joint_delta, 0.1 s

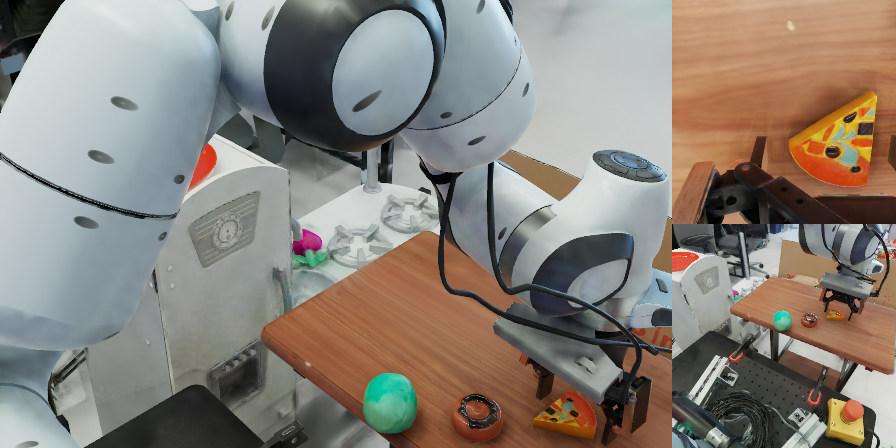R joints 2 34 -7 -114 6 148 -10, 604 -60 13, 0 -1 -100, -1 100 -1, 87. Camera -45 -404 751, 53 64 -56, 77 -64 0

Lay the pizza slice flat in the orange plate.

R500500500500500500499497
